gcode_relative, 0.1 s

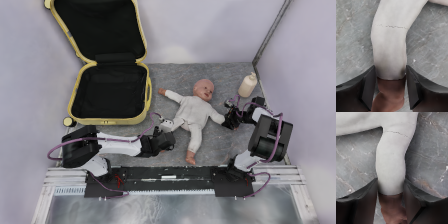R 279 -309 39, 41 64 -65, 81 -59 -6, 40. L 177 22 36, 69 -28 -67, -37 -93 0, 44. Camera -181 -8 937, 50 1 -86, 0 -100 -1

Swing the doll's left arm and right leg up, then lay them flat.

T1 G91 G1 X1.4 Y1.6 Z6.6 A-2.8 B1.8 C0.1 S26.7
T2 G91 G1 X-0.3 Y0.2 Z5.1 A1.0 B1.0 C0.1 S28.7
